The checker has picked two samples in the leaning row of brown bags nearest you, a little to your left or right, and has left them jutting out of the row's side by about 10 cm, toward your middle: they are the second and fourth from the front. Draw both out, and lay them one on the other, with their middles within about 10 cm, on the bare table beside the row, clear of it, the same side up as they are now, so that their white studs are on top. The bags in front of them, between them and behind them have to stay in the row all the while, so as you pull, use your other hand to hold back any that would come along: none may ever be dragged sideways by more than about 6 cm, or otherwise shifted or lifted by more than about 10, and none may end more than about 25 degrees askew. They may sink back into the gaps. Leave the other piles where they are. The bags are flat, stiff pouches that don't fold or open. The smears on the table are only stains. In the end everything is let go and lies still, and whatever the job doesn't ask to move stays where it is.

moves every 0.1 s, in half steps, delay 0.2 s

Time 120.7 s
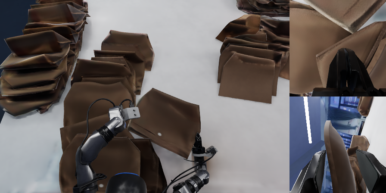C561 R572724318495464593509593536043e546721249 L480708328510597522524519405000e454666282

L521500477496508501500
L521504474495508503500
L526504470495510503500
L528504471495510503500
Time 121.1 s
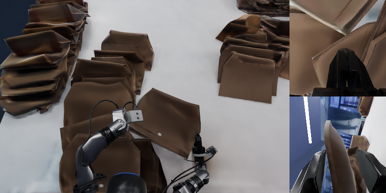C561 R572724318495464593509593536043e546721249 L482707324509598519519518403000e455665281

L528502471496510501500
L528504471496510501500e507506503
L526502470496510501500e507506503
L520502479498508502500
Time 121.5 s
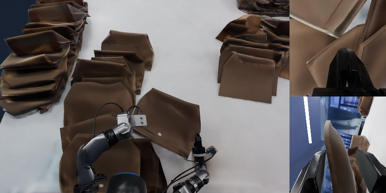C561 R572724318495464593509593536043e546721249 L486708319507598517513516402000e456664281

L518502479498506502500
L521506475496508501500
L524506470495510503500
L524506470495510503500
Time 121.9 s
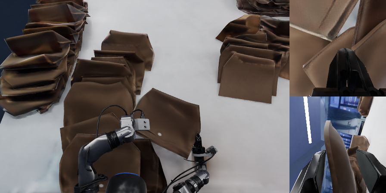C561 R572724318495464593509593536043e546721249 L489709316506599515509514401000e457665282

L524506470495510503500
L524506470496510501500
L524506468496510501500
L521504475496508501500
